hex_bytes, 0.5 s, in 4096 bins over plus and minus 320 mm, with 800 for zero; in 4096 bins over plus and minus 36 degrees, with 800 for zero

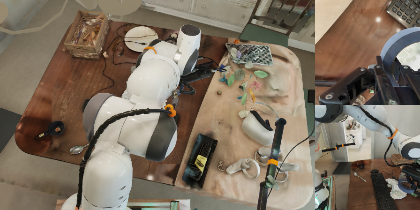R 122 917 590, 0 100 0, -94 0 -34, 17. Camera 1130, 1 89 45, 100 -1 0

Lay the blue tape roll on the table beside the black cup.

6389E58947F57FC746FF7
